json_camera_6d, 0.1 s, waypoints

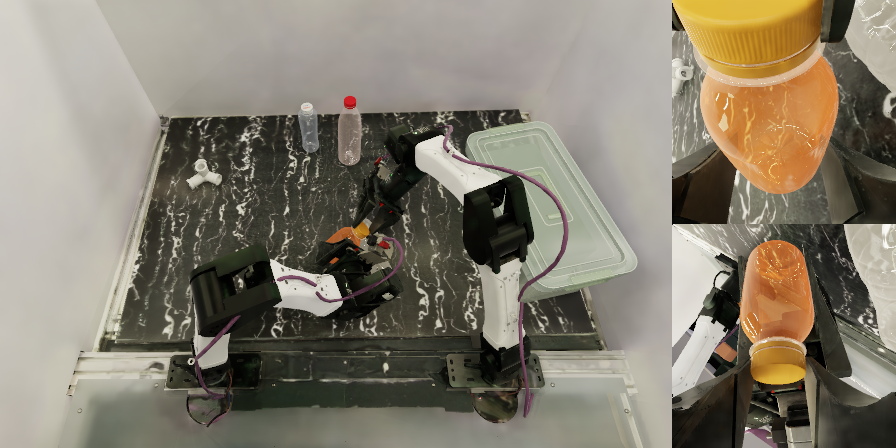R 62 4 928, -65 62 44, 76 51 41, 38. L -7 64 976, -14 -68 72, 71 44 55, 56. Camera 944, -2 -50 -86
{"right": {"position": [0.062, 0.004, 0.928], "rotation": [-0.029, -0.598, 0.801, 0.757, 0.510, 0.409], "gripper": 0.038}, "left": {"position": [-0.007, 0.064, 0.976], "rotation": [0.690, -0.590, -0.419, 0.710, 0.440, 0.550], "gripper": 0.056}}

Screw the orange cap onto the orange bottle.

{"right": {"position": [0.062, 0.005, 0.930], "rotation": [-0.014, -0.584, 0.812, 0.758, 0.524, 0.389], "gripper": 0.000}, "left": {"position": [-0.006, 0.064, 0.976], "rotation": [0.693, -0.586, -0.419, 0.707, 0.444, 0.550], "gripper": 0.016}}
